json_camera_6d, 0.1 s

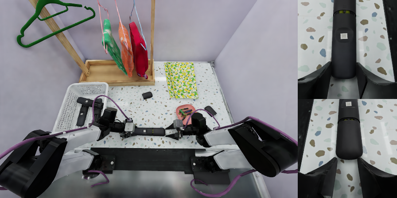R 112 204 665, -95 12 27, 3 -88 48, 36. L -83 197 668, 89 23 40, -2 88 -48, 46. Camera 703, 0 -47 -88
{"right": {"position": [0.112, 0.204, 0.665], "rotation": [-0.295, -0.469, -0.832, 0.030, -0.875, 0.482], "gripper": 0.036}, "left": {"position": [-0.083, 0.197, 0.668], "rotation": [0.458, -0.418, -0.784, -0.017, 0.878, -0.478], "gripper": 0.046}}

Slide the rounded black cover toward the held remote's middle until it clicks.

{"right": {"position": [0.110, 0.199, 0.666], "rotation": [-0.294, -0.463, -0.837, 0.033, -0.879, 0.475], "gripper": 0.036}, "left": {"position": [-0.083, 0.197, 0.668], "rotation": [0.458, -0.417, -0.785, -0.019, 0.878, -0.478], "gripper": 0.000}}
